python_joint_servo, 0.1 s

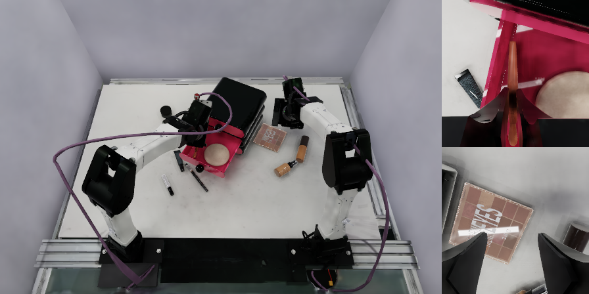R joints 11 114 86 -32 7 16, 461 -226 84, 53 -1 -85, -10 -99 -5, 56. L joints -34 103 75 -30 -13 -17, 372 100 106, 57 -9 -82, -20 -98 -4, 10. Camera -163 1 959, 51 2 -86, 1 -100 -2
right.servo_j([0.196, 1.985, 1.502, -0.558, 0.120, 0.276])
right.gripper.move(0.056)
left.servo_j([-0.588, 1.795, 1.309, -0.531, -0.230, -0.297])
left.gripper.move(0.010)

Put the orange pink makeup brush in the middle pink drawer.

right.gripper.move(0.055)
left.servo_j([-0.594, 1.805, 1.283, -0.484, -0.208, -0.289])
left.gripper.move(0.000)
